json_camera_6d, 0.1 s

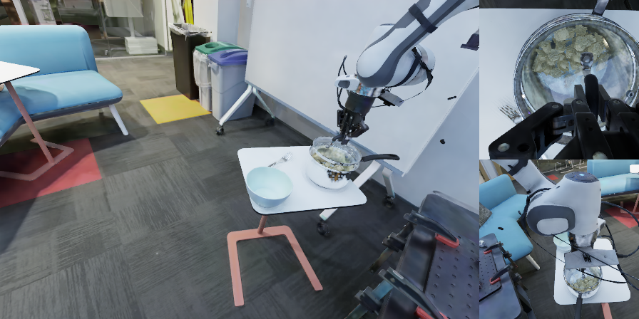R 354 -68 802, -10 80 59, 25 60 -76, 13. Camera 561, 10 -79 -60
{"arm": {"position": [0.354, -0.068, 0.802], "rotation": [0.963, -0.073, 0.260, 0.251, 0.597, -0.762], "gripper": 0.013}}

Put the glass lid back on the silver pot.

{"arm": {"position": [0.354, -0.054, 0.811], "rotation": [0.961, -0.074, 0.268, 0.258, 0.598, -0.759], "gripper": 0.000}}
